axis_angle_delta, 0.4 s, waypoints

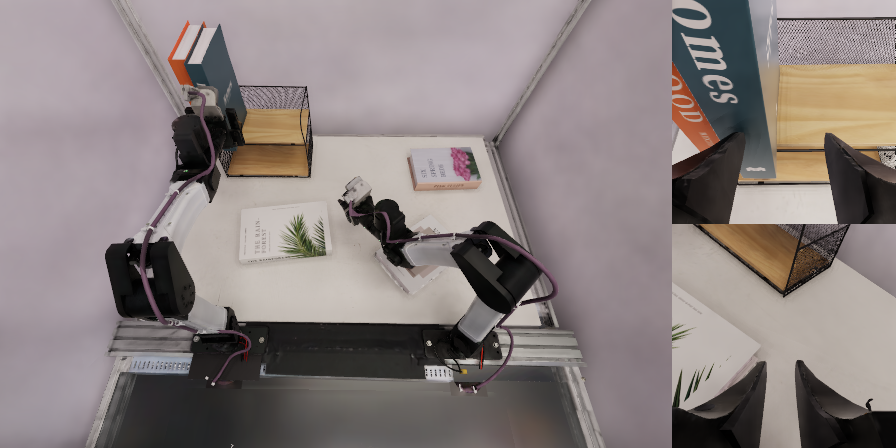R 370 9 134, 76 65 -9, 65 -73 21, 22. L 501 325 288, 100 -1 -10, -1 -100 -1, 63. Camera -122 16 845, 50 2 -87, 2 -100 -1

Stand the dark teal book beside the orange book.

right position: -2.9 -1.3 -1.0; rotation: 0.21 0.63 0.75 15.5; gripper: 0.7
left position: -0.5 -0.7 -0.7; rotation: -0.14 -0.67 0.73 0.9; gripper: 6.3
